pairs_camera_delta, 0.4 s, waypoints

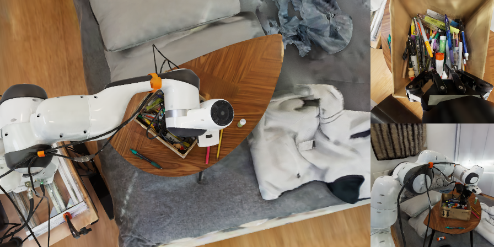R 13 -7 1253, -25 6 97, 56 -81 19, 25. Camera 1290, 0 -18 -98

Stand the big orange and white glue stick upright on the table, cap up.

position x=-21 y=-17 z=-12 rotation rx=+2.7 ry=-4.6 rz=+0.0 grip=-25
